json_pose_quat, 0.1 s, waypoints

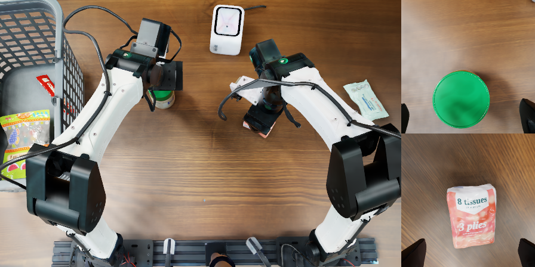R 333 -133 79, 0 3 -100, 82 -57 -2, 81. L 421 132 138, 41 -4 -91, -9 -100 0, 88. Camera 30 29 904, 30 0 -95, -2 -100 -1
{"right": {"position": [0.333, -0.133, 0.079], "rotation": [0.014, -0.886, -0.463, -0.010], "gripper": 0.081}, "left": {"position": [0.421, 0.132, 0.138], "rotation": [0.009, 0.976, -0.044, 0.211], "gripper": 0.088}}

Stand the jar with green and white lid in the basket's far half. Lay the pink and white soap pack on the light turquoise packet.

{"right": {"position": [0.333, -0.133, 0.080], "rotation": [0.014, -0.889, -0.458, -0.007]}, "left": {"position": [0.414, 0.132, 0.127], "rotation": [0.006, 0.979, -0.041, 0.199], "gripper": 0.089}}
